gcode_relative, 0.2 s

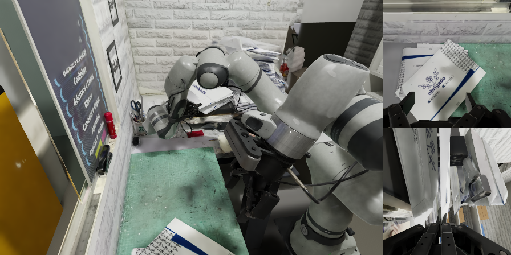R 268 -557 204, -90 -40 16, 12 12 99, 4. L 342 274 392, 45 0 -89, -1 -100 -1, 88. Camera 482 582 810, -12 -83 -55, -99 14 0

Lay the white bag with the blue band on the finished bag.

T1 G91 G1 X0.0 Y0.3 Z-11.7 A0.0 B0.0 C0.0 S0.0
